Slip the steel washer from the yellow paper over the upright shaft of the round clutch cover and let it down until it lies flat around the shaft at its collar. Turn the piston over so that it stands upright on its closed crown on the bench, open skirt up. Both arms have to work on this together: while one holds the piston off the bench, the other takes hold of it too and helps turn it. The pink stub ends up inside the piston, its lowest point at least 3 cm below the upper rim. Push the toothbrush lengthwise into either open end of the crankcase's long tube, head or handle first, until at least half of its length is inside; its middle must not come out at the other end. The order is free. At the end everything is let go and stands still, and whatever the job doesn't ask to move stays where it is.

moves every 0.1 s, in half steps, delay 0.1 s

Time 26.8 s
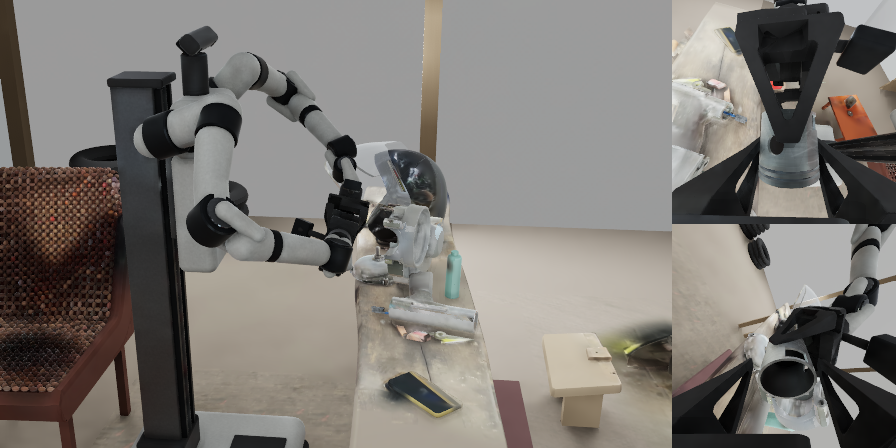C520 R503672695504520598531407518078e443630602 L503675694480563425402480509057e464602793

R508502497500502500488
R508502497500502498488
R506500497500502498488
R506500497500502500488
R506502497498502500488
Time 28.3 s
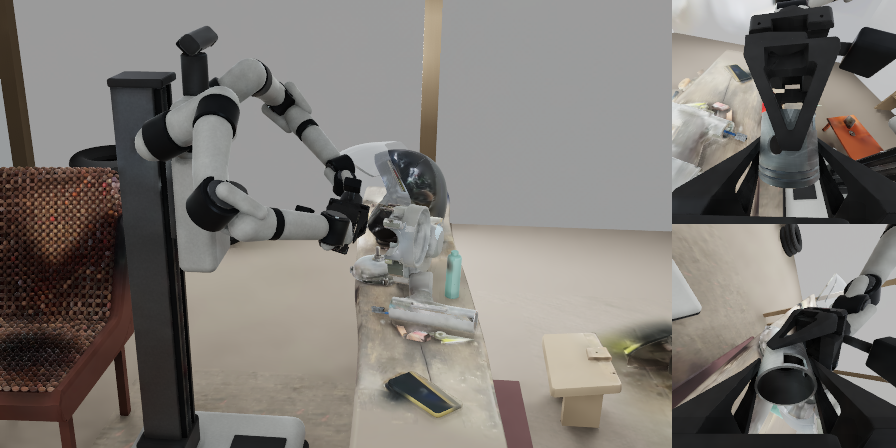C520 R504672696504550586532417546058e444621599 L503675693480536409402483514057e461610795

R501498494494500501500 L498502500492500503521
L502502502500500502514
R496498502 L504500504
R496498502 L504500504
R496496502 L504500504
R496496502 L504500504
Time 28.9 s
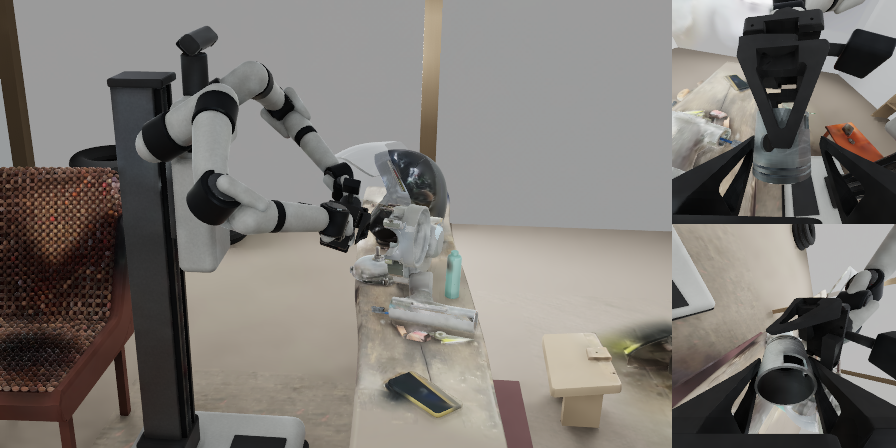C520 R504673695504556583533421552058e445617599 L502675693479529407403483516076e460613795

R501488486 L509492531
R505480469 L516484559
R507476467 L519486564
R515488470494508501500 L515490567508496497500
R513498472488512505500 L507488570510496497500
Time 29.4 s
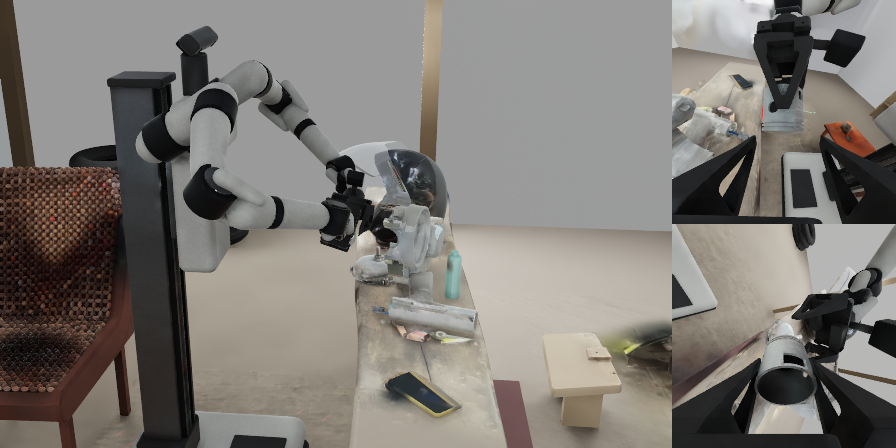C520 R505671690505557582534421552058e443614597 L505672702479530407403482516076e458607797

R511502475487512507500 L507488568510494497500
R508510479485512510500 L499490566516492496500
R510516481481514510500 L491490567520490496500
R510516481481514510500 L493494571523488494500
R510514481481516510500 L496498575525486493500
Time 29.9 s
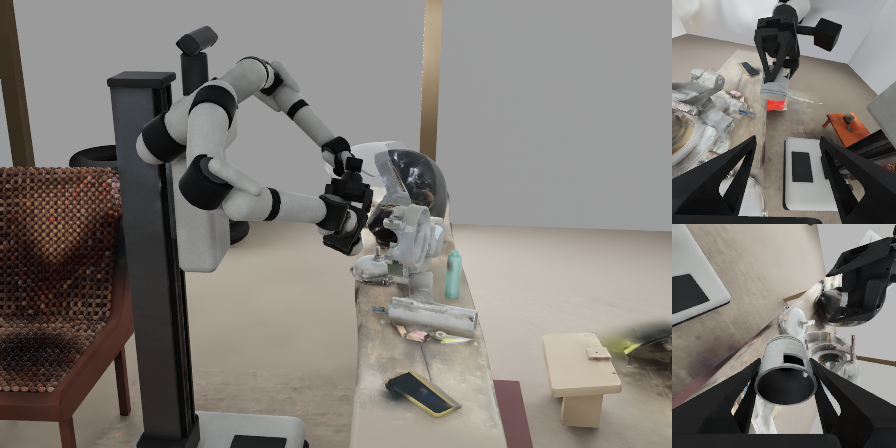C520 R509673684510567573546431557058e442609596 L506669718486542410402484508076e451595800

R510516479481516510500 L492498575526488495500
R508516481483514510500 L491498571524488496500
R512516479481514510500 L493498571524486496500
R510516479481516510500 L490496573524486496500
R510514483483516508500 L492496573524488496500
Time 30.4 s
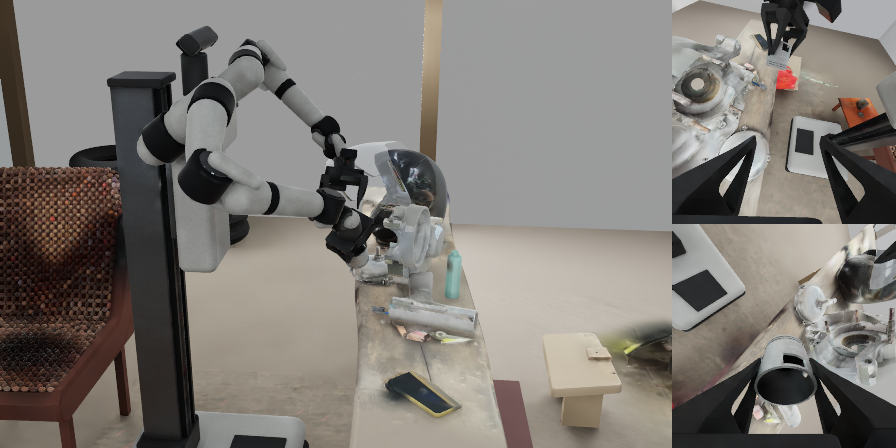C520 R512678678514580559560446559058e442607596 L504668736497559420401488494076e442581800

R508514485483514510500 L494496573526488495500
R510516481481514512500 L492496573526488495500
R510514485483514510500 L491494569523488494500
R510516485483516510500 L492496573523486494500
R510516483481516512500 L490496573524486496500
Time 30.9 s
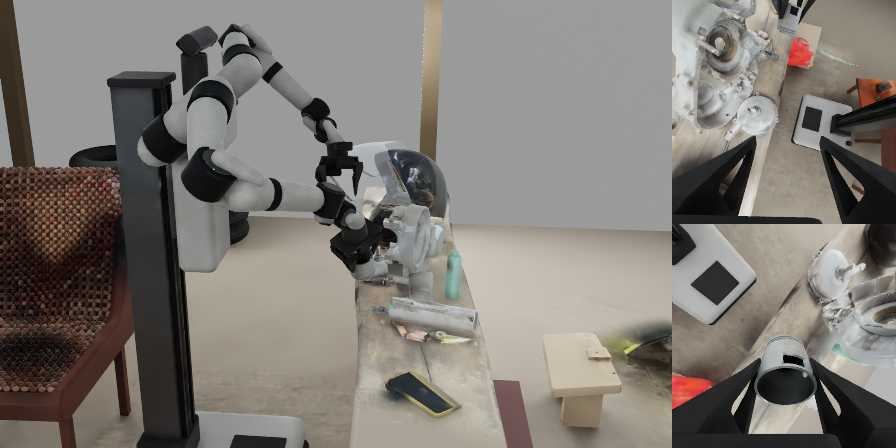C520 R516683672514589543573461556058e444606597 L504666754508575434402495483076e433571798

R511512487483514510500 L491496571524488496500
R514516482479516510500 L494496539514494497500
R513524474473520515500 L495500511
R517526472473522515500 L494502499
R519524474473522513500 L494504499
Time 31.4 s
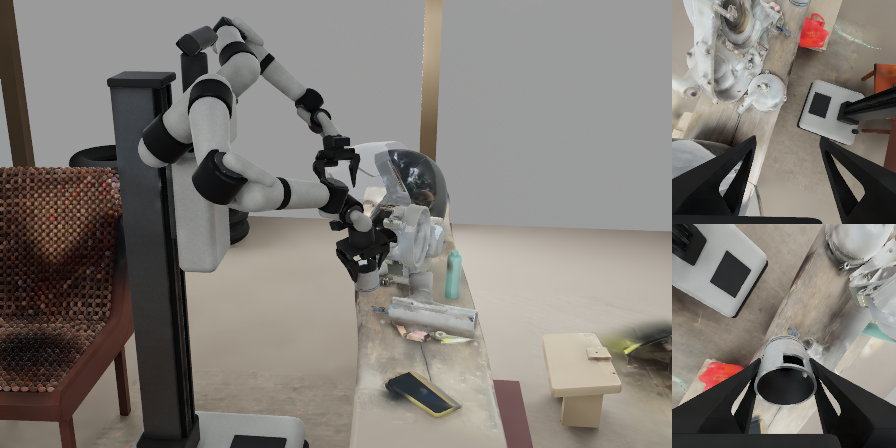C520 R518688666509597523586481547058e448608600 L503665764514582444403501476076e428567797

R523536465477518510500 L494504499
R526544461483514508500 L494504499
R522542461487512507500 L496502500
R515546466487510509500
R515552468487510509500
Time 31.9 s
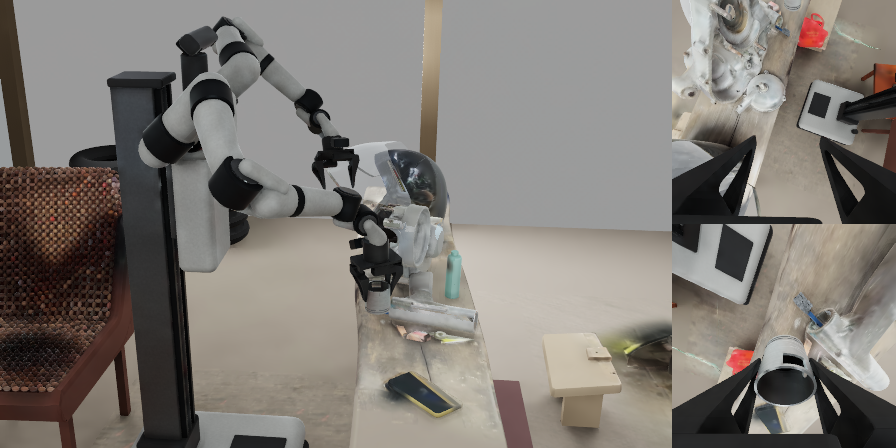C520 R524698656503600505593495536058e455613604 L502666764514582444403500476076e428567796

R510548483492506505500
R504540496
R500526504
R504516504
R506506501
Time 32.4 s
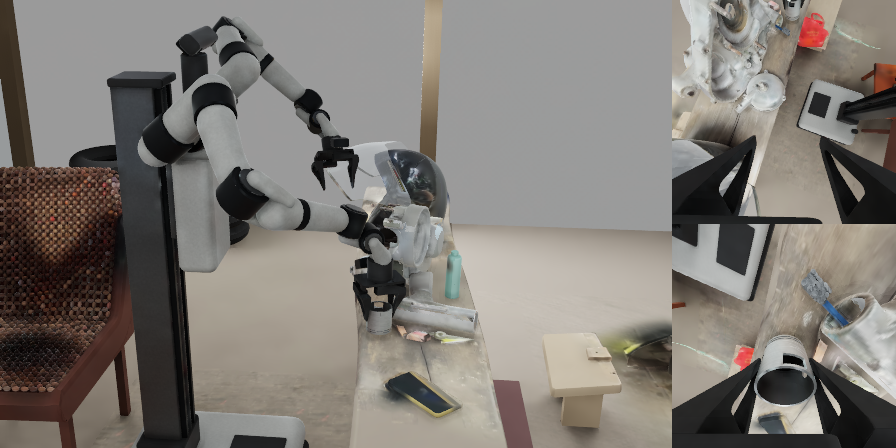C520 R525708652499600500595501532058e457618607 L502666764514582444403500476076e428567796

R506500501
R506498503500500498519
R506500503500500498519
R506500503500500498513
R502502500
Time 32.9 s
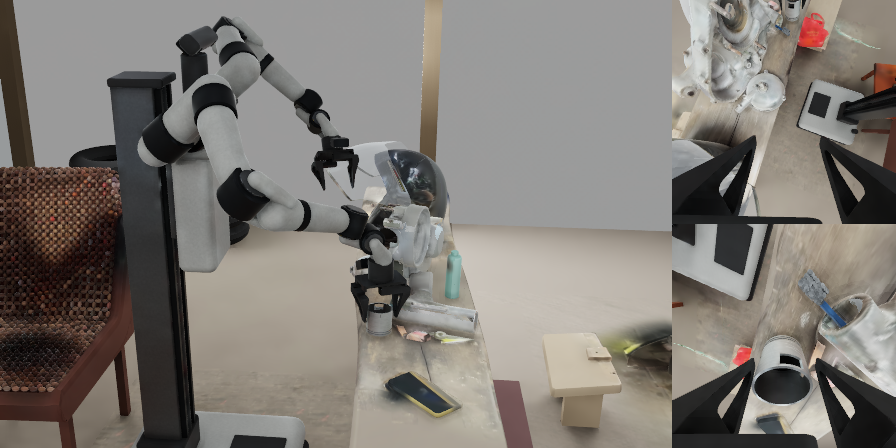C520 R526708653500600500595500532074e457619608 L502666764514582444403500476076e428567796

hold
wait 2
R500470500
R500440500
R500420498
R501446492
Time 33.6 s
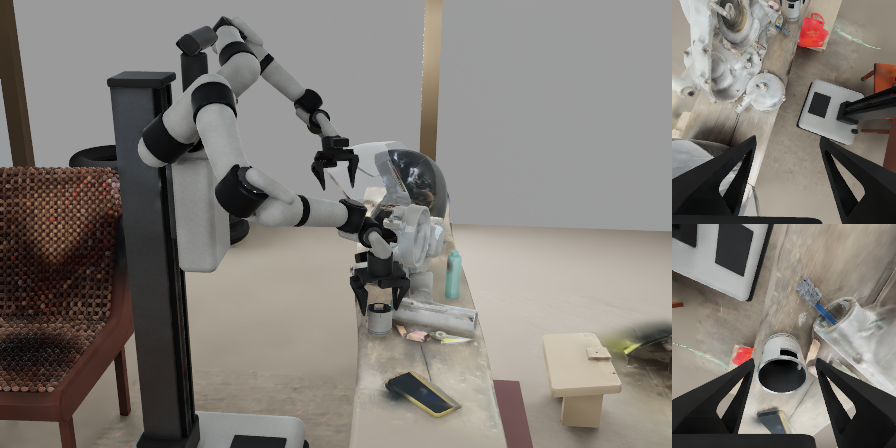C520 R526702654501600501594499533075e457616607 L502666764514582444403500476076e428567796

R511478487498484502500
R519494486498468504500
R524494483498462504494
R531486489498460500494
R531488491498460500491
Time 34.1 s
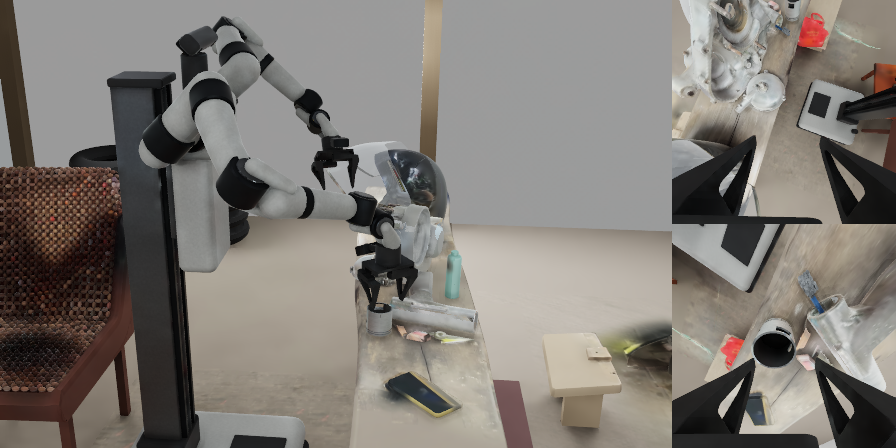C520 R530697651500600501585499553071e458613607 L502666764514582444403500476076e428567796

R527494489498460502495
R525500487498460500493
R527500489498460500500
R529510491498464500489
R532514497500468498491
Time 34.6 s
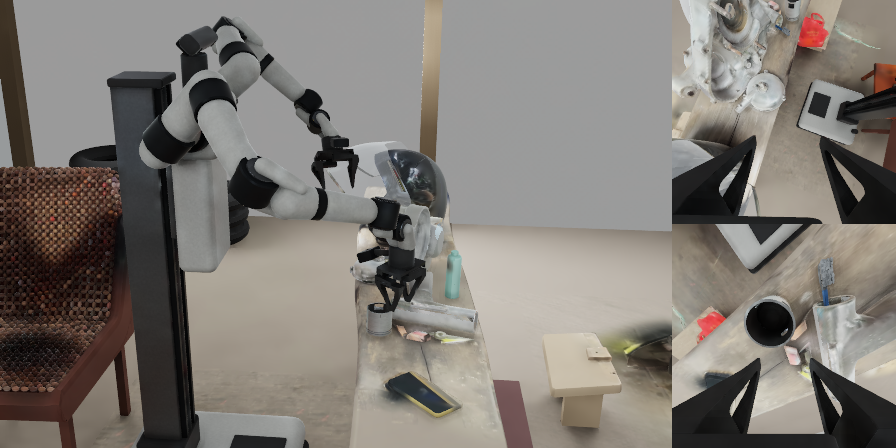C520 R537698648499600500561501579057e463614611 L502666764514582444403500476076e428567796

R524516501502474500500
R516514502502480500492
R512512503500484500494
R510512503500486500500
R508510503500490500500
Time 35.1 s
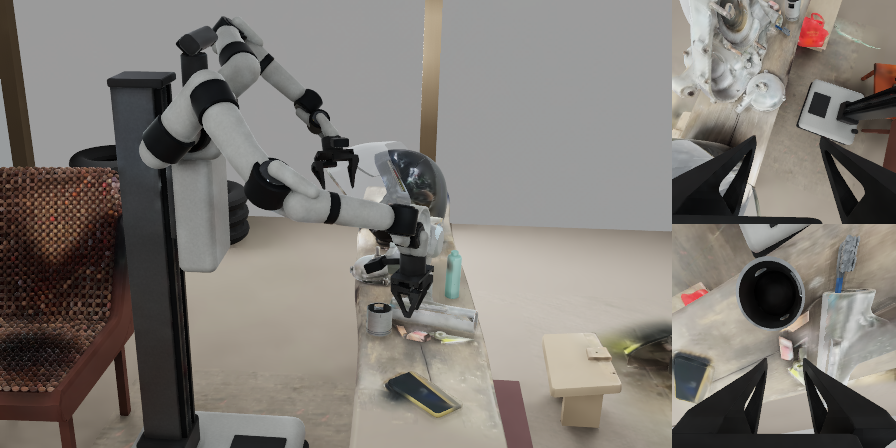C520 R543701646501600499544500590043e469617618 L502666764514582444403500476076e427567796

R504508504500492500500
R504508502500492500500
R504510500502490500500
R504510500502490502500
R502506502
